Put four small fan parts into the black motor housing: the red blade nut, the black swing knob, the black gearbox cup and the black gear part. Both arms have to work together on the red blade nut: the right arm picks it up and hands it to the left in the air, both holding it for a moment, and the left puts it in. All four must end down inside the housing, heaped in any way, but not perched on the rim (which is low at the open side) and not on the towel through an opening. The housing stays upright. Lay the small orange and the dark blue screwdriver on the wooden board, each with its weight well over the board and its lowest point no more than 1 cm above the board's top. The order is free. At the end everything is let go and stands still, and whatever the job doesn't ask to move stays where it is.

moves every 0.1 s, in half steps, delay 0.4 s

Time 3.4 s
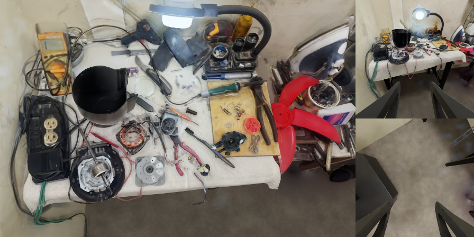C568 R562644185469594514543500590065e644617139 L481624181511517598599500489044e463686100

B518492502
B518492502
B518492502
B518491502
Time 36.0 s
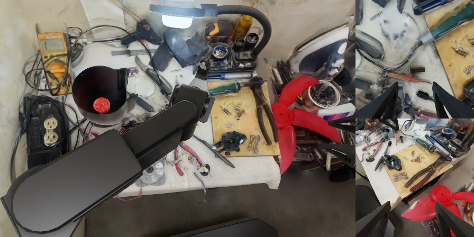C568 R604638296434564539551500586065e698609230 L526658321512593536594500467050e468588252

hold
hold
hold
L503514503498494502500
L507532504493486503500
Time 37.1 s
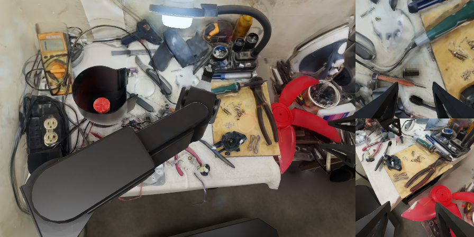C568 R604638296434564539551500586065e698609230 L529663321509594533596501471050e472591255

L490526506e498526501
L493520503
L492504506
L492500506
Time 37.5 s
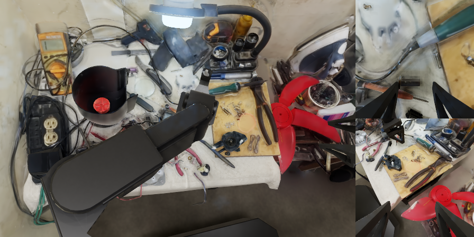C568 R604638296434564539551500586065e698609230 L529672323506594532597502475050e475597258

L492502506
L493502504
L493502504500498500469
L495502503498498500469
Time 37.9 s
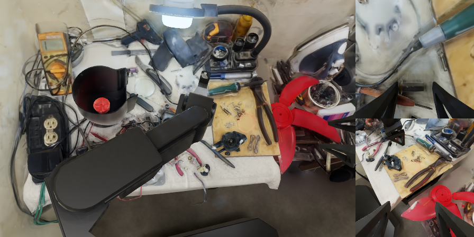C568 R604638296434564539551500586065e698609230 L529674323507595532597501475050e475599258

L495502503498498500482
L498502501500498500488
L500502498500500500488
L503502497498502500488
L503472497
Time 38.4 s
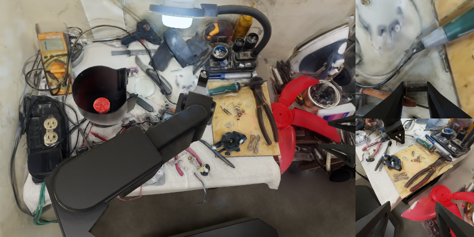C568 R604638296434564539551500586065e698609230 L528674323506595531597501476032e475599258

L500440498
L492400498
L484366498506500499490
L473360494509500498490e460430462
L462374485e454442459
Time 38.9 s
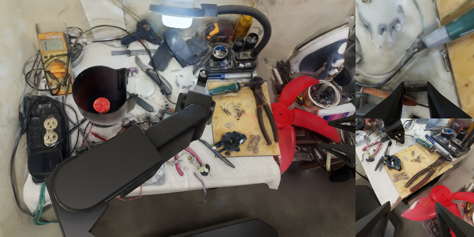C568 R604638296434564539551500586065e698609230 L528673322507596528597500476032e474596257

L476426490
L490460498
L499486498
L499490496
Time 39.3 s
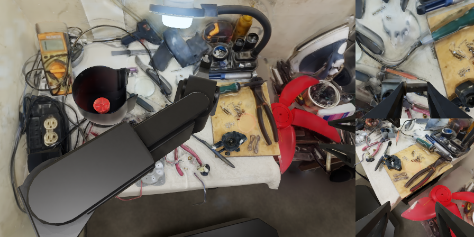C568 R604638296434564539551500586065e698609230 L525651320508595529597499476032e471587254

L501490496
L501490496
L498490500
L496490501
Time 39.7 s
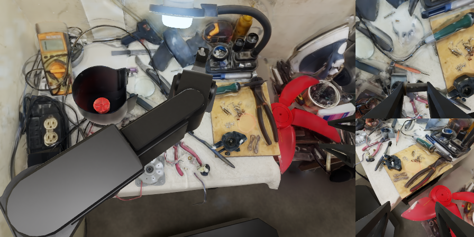C568 R604638296434564539551500586065e698609231 L524647320508595530597500477032e468585251

L496492501
L496496501
L496498499
hold
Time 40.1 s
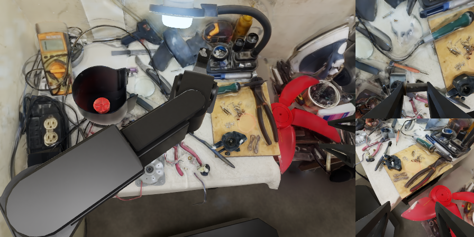C568 R604638296434564539551500586065e698609231 L524646320508595531597500476032e468584251

hold
hold
hold
L472490506498492501490
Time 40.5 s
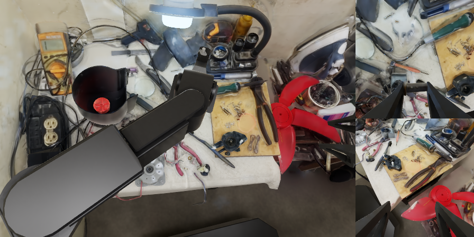C568 R604638296434564539551500586065e698609231 L524646320508595531597500476032e468584251

L444480510496484501490
L452482513500486500490
L443482518498484500490
L439486515494484499490
L422476519496478499490
L413476521498476500490
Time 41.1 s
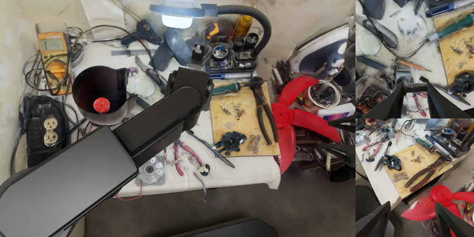C568 R604638296434564539551500586065e698609231 L518643320506595530598500481032e466582249

L417480520498478500490
L422484519496478499490
L420486518496480499490
L417488520496480499490
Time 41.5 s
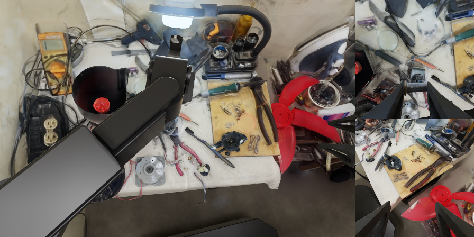C568 R604638296434564539551500586065e698609231 L506639322503596528600500491032e463580246

L414492517496480499490
L414494519498480500490
L412496519498480500490
L412498517498480501490
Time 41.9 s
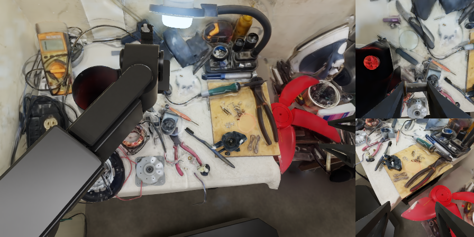C568 R604638296434564539551500586065e698609231 L492636325500597525600500502032e460579243

L418518516498482501490
L423538515498484501490
L446536510496488499490e504508507
L467564501494492501490e504520511
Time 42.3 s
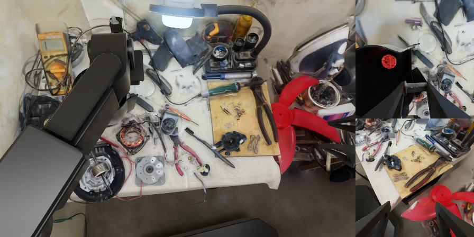C568 R604638296434564539551500586065e698609231 L478635327498597523599499512032e458579242

L484578500497496503490
L496586499
L497582495494498499490
L497564495
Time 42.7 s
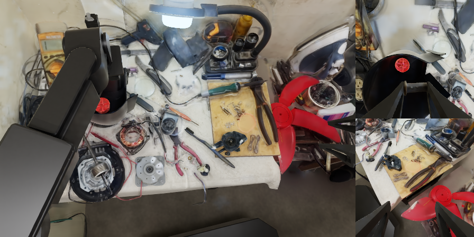C568 R604638296434564539551500586065e698609231 L468639329496597522598500519032e458581242

L497540497
L497538497
L497538497
L497542495
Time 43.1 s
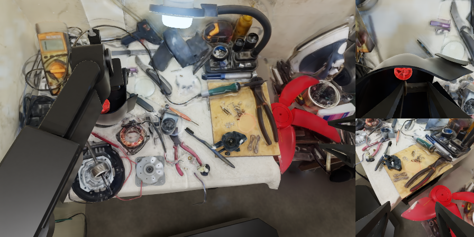C568 R604638296434564539551500586065e698609231 L467651329496598522598500519032e458586244

L497540497
L497534497
L497534497
L499534498
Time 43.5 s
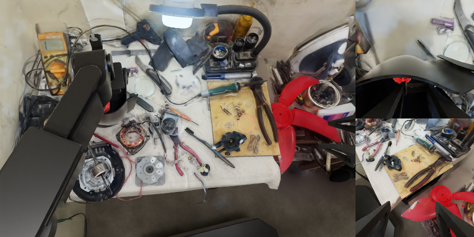C568 R604638296434564539551500586065e698609231 L467655329496598522598500519032e457588245

L499534498
L499528498
L496522499498498500514
L496518499498498501511
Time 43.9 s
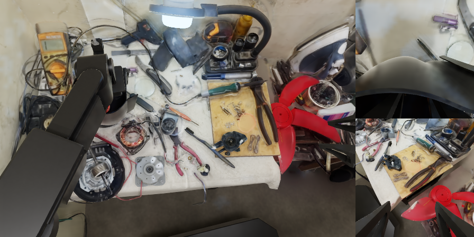C568 R604638296434564539551500586065e698609231 L467658329496598522598500519032e457590245

L498518500498498501508
L498516500
L498516500
L496514499
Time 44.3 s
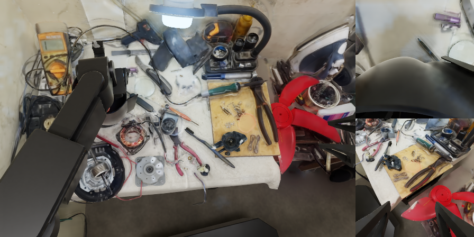C568 R604638296434564539551500586065e698609231 L467660329496598521598500519042e457591245

L498508500
hold
hold
hold
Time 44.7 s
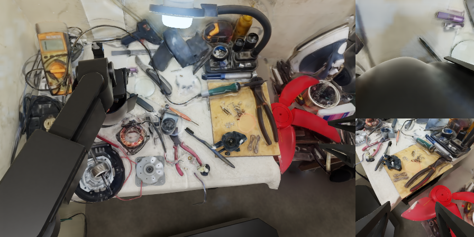C568 R604638296434564539551500586065e698609231 L466662329495598520598500520042e457592245

L502470500
L504442501
L503404505502504500500
L502370509506504499500
L517372496506506501500
L534392477502510500500
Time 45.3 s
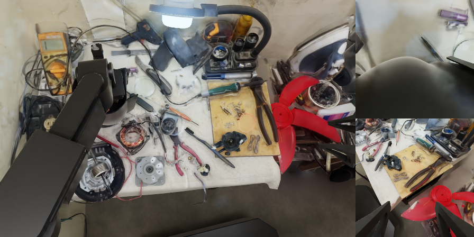C568 R604638296434564539551500586065e698609231 L466661328496598518598501521042e457590245

L555436457498518500500
L559470448498520500500
L556490443494518499500
L562492445494518499500
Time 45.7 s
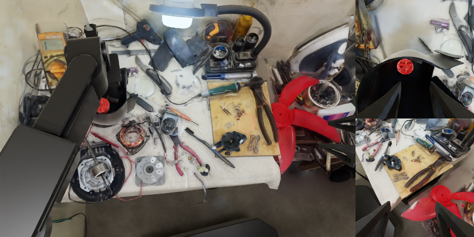C568 R604638296434564539551500586065e698609231 L469640327495598519598501517042e457581242

L567488448496520499500
L566490447497520497500
L564502461497520497510e511474496
L567512476496522499510e521478509
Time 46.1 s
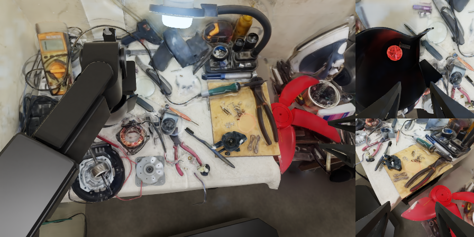C568 R604638296434564539551500586065e698609231 L480638318497599516600502507042e456577239

L559516485497522505506
L570532498496522501500
L562540506496520501500
L553548510494516501500
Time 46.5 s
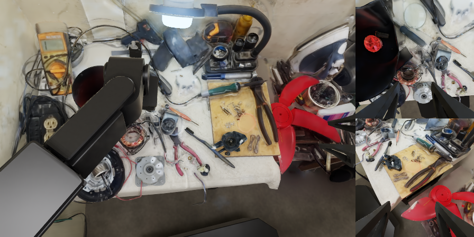C568 R604638296434564539551500586065e698609231 L491640312501599513600500496051e457575239

L533532510496510501500
L520520513498506500500
L518518512498506500500
L520522511498506501500e527502518
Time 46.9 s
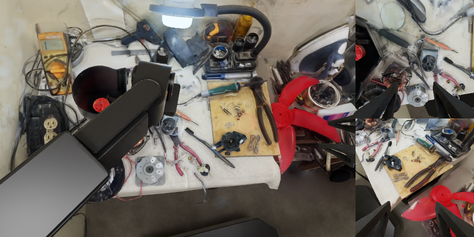C568 R604638296434564539551500586065e698609231 L503645312501599511599501483051e462576243

L521520509e525498516
L515512506498504501500
L511506505
L508510502496502499500
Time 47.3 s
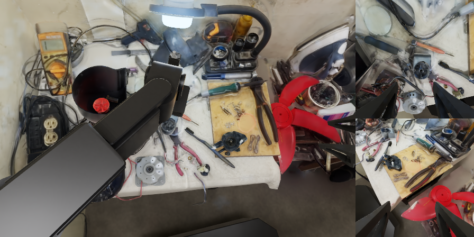C568 R604638296434564539551500586065e698609231 L508651315501600510597501477051e466578248

L510514502
L511514505498502500500
L512510503
L506506499
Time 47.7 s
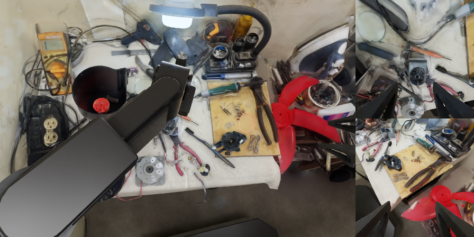C568 R604638296434564539551500586065e698609231 L511652316501600509597501474051e470579250

L502502499
hold
hold
L499530498498502500500
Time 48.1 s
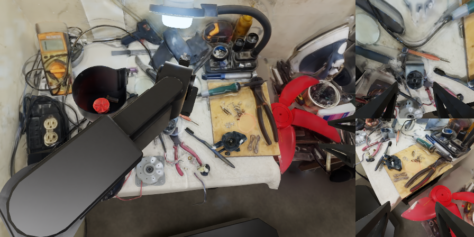C568 R604638296434564539551500586065e698609231 L512654317501600508596501473051e471581252

L499558498496502501500
L497576495
L500572498
L501548502
L500536502
L499518504e495522503
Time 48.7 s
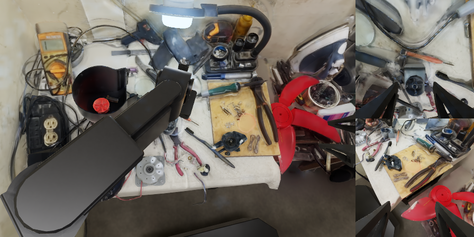C568 R604638296434564539551500586065e698609231 L512664317501600506596500473051e471584253

L500508502e494516501
L504502499
L498494501
L498492501
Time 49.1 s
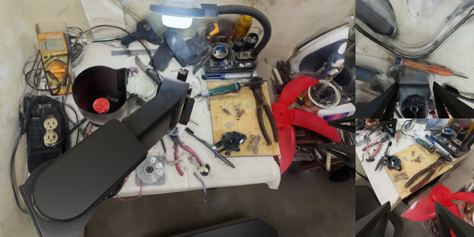C568 R604638296434564539551500586065e698609231 L511672317500600507596502472051e472590255

L498492501
L498494501500500498474
L500494502500502498474
L498496501502500500484
L496496501502498500485
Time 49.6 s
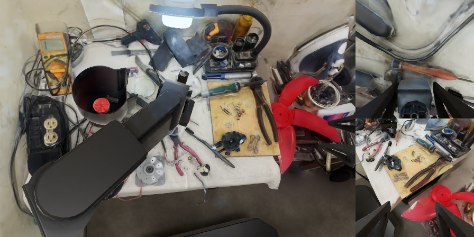C568 R604638296434564539551500586065e698609231 L512673317501600506596501472051e472592256

L498498500500500500485
L502474499
L507450497
L506416499
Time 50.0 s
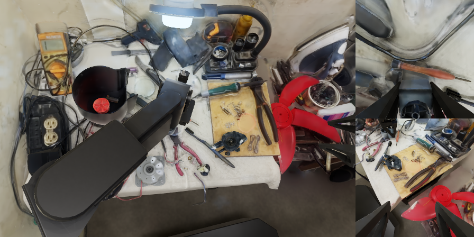C568 R604638296434564539551500586065e698609231 L513673317501600507596501472042e472592255

L505384503
L492374508
L482382506
L485430505
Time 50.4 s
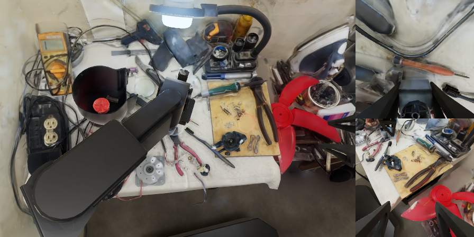C568 R604638296434564539551500586065e698609231 L512667316501600504596501472042e472588254

L494470507
L500496502
hold
hold
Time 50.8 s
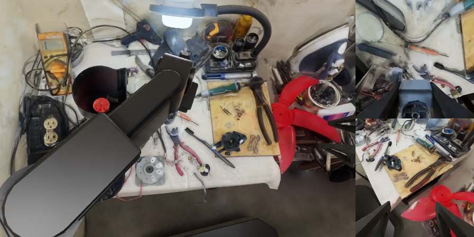C568 R604638296434564539551500586065e698609231 L510646317501600506596501471042e470579250

hold
hold
L486474491500490500490
L471448483502480500490
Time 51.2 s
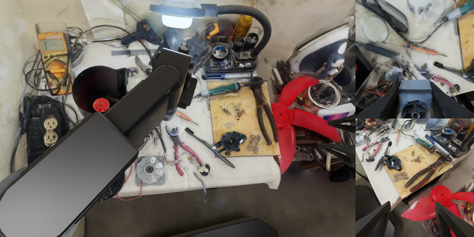C568 R604638296434564539551500586065e698609231 L510645318501600506596501472042e470576249

L442420485506472501490
L430412484506468501490
L427440498506474499490
L432468511504482501490e489478477
L432484519502482500490e496486489
L449484517503486503490
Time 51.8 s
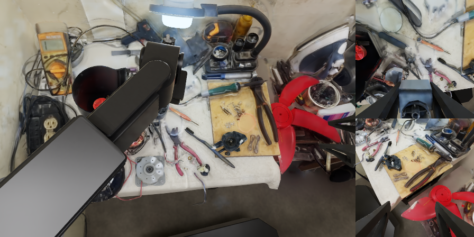C568 R604638296434564539551500586065e698609230 L500634315500600507600501493042e467572245

L450484519504488501490
L439490523502488500490
L421494531502482500490
L442500521501486502490
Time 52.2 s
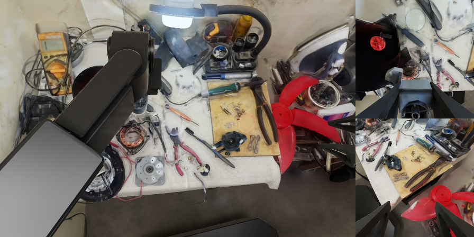C568 R604638296434564539551500586065e698609230 L489630317499600508600500504042e464569241

L442510519501488502490
L438522521500488502490
L431526523500484502490
L449546515500488502490
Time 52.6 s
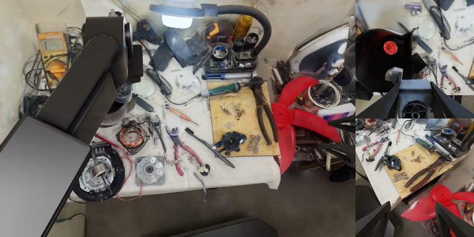C568 R604638296434564539551500586065e698609230 L479626322499599511599500511042e464569241

L471566510500494502490
L485586501
L489588495
L491554494
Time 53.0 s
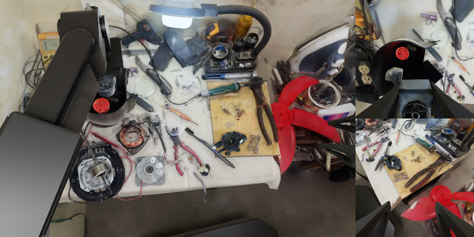C568 R604638296434564539551500586065e698609230 L469630326499599511598499518042e463573243

L494548492
L499550496
L500562490
L500546490
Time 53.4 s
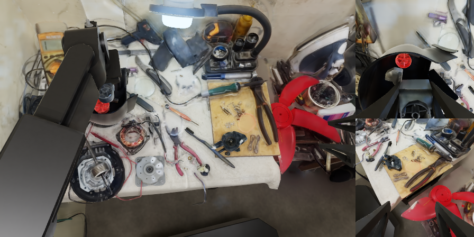C568 R604638296434564539551500586065e698609230 L468643327499599511598499519042e462579245

L500532492
L499528496
L499534494
L500536492
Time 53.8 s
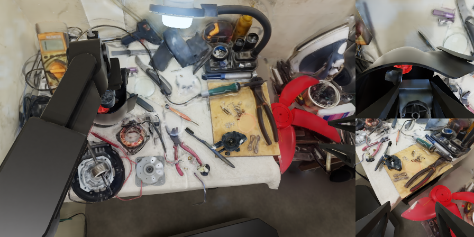C568 R604638296434564539551500586065e698609230 L467651327499599510598499520042e462583246

L499528494
L499524494
L499526494
L499528494
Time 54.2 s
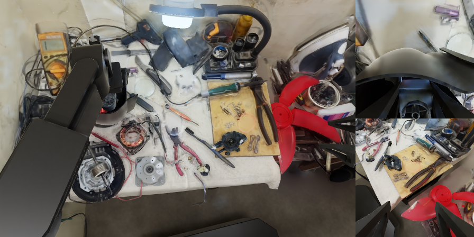C568 R604638296434564539551500586065e698609230 L467655327499599511598499520042e462585247

L499524494
L499516494498502501514
L499510496500502502511
L497508495500500502508
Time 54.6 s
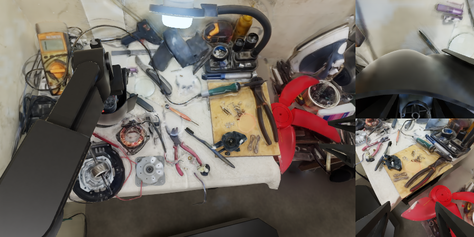C568 R604638296434564539551500586065e698609230 L467658327499599511598499520042e461586247

L499508496
L499508494
L501510494
L501508496
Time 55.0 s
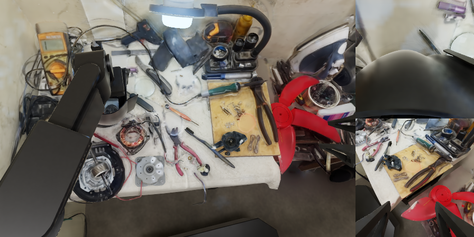C568 R604638296434564539551500586065e698609230 L467659327499599511598499520051e461587247

L500504498
hold
hold
hold
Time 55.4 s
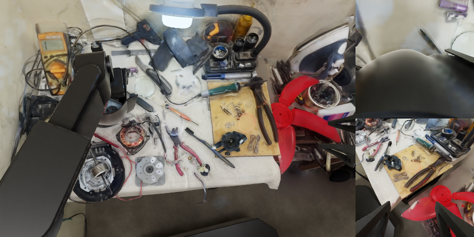C568 R604638296434564539551500586065e698609230 L467660326498599510598500519051e461587247

hold
L500468500500502500500
L500438500
L500400502504504501500
L502366511508506500500
L529382490511518498500
L557416468513526495500
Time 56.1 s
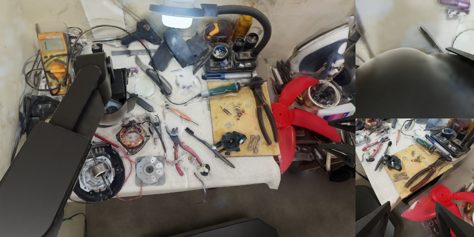C568 R604638296434564539551500586065e698609230 L467659325498600508598500519051e461585246

L573460451510530494500
L576478454510530494500
L577488458510528494500
L575488460510528494500
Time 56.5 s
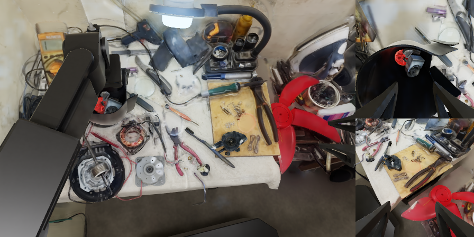C568 R604638296434564539551500586065e698609230 L471640322500599512600499509051e459577241

L574486462510530494500
L567488468509526496500
L568494473510526494521
L571498477512530494521
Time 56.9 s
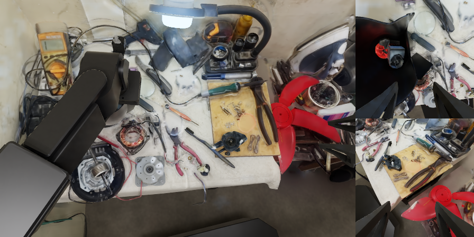C568 R604638296434564539551500586065e698609230 L484640314506598518599496491051e454575235

L555500482509524496512
L557506482507524496500e495520505
L565514484510528494500e495528511
L560520481504524493500
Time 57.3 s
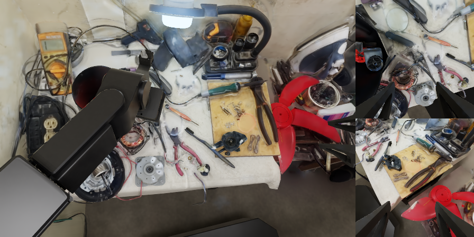C568 R604638296434564539551500586065e698609230 L497640309513596523596494472070e452575233

L555518482505524497500
L567516487512528494500
L561516483505524495500
L567520478503526497500
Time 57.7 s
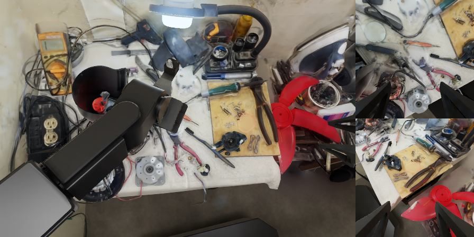C568 R604638296434564539551500586065e698609230 L508643306520595525589493456072e451578234

L575516485509530496500
L563514484505526495500e511524523
L566518482505526495500e513530525
L571518486510528494500
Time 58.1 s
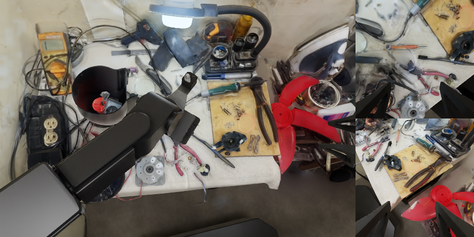C568 R604638296434564539551500586065e698609230 L516646304527592528581494442072e451582236

L564516482505524497500
L566514480505526497500
L563512486507526496500
L561518483505524495500
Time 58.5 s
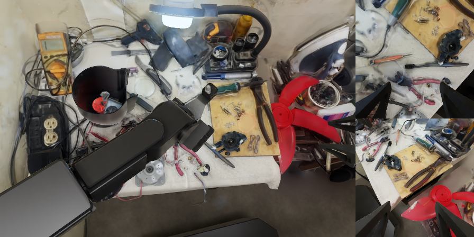C568 R604638296434564539551500586065e698609230 L527650302534590528569496428072e453585240

L543510489503514497500
L533506491500512498500
L535504492503514497500
L536506494502512498500e514520518
